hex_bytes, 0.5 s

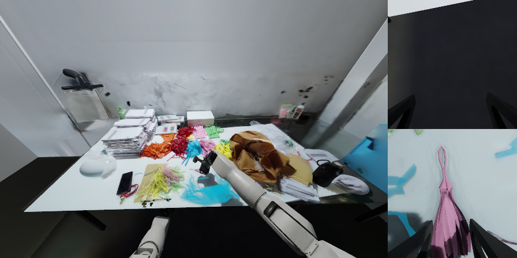R 61 744 541, -33 92 20, 33 -9 94, 47. L -232 1066 441, -8 63 77, 99 16 -3, 89. Base. Camera 775, 0 55 84, 100 0 0

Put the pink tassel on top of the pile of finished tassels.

7FB7D189E7FF7F27CC8A3800800800800800800029800800800
